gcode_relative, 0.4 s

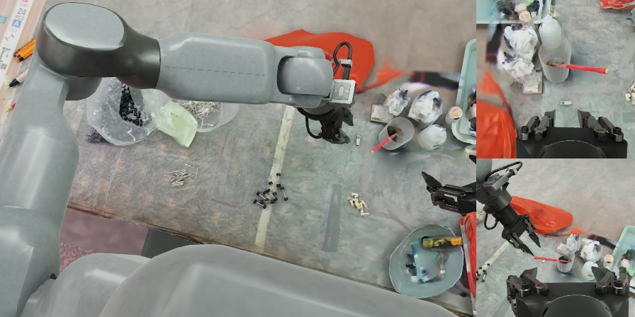R 359 -307 239, 51 35 -78, 57 -82 0, 88. L 430 -160 52, 4 -48 -87, -100 -6 -1, 37. Camera 112 -6 1099, 19 5 -98, 26 -97 0

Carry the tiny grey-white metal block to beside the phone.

T1 G91 G1 X0.0 Y0.0 Z0.0 A0.0 B0.0 C0.0 S89.4
T2 G91 G1 X-0.3 Y-0.3 Z-0.1 A0.0 B0.0 C0.0 S36.3
